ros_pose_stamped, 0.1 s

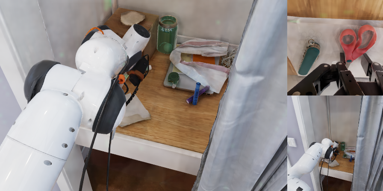R 686 334 20, -15 45 -88, -96 -29 1, 33. Camera 59 -275 877, 56 37 -74, 55 -83 0
pose: {position: {x: 0.6858, y: 0.3342, z: 0.0195}, orientation: {x: -0.779, y: 0.578, z: 0.199, w: 0.139}}
gripper: {position: 0.0331}

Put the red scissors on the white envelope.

pose: {position: {x: 0.6853, y: 0.3333, z: 0.0252}, orientation: {x: -0.778, y: 0.580, z: 0.195, w: 0.141}}
gripper: {position: 0.0415}
